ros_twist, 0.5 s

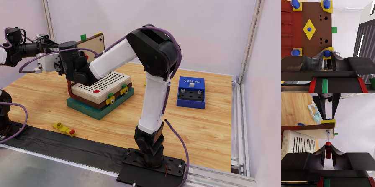R 210 59 257, 77 63 -9, 14 -3 99, 21. L 253 157 257, 55 -83 1, -1 1 100, 27. Camera -556 -440 623, 81 26 -52, 30 -95 0

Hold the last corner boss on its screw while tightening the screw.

right_twist: {linear: {x: 0.000, y: 0.000, z: 0.000}, angular: {x: 0.00, y: 0.00, z: 0.00}}
right_gripper: {position: 0.000}
left_twist: {linear: {x: 0.000, y: -0.004, z: 0.000}, angular: {x: 0.00, y: 0.00, z: 0.00}}
left_gripper: {position: 0.000}
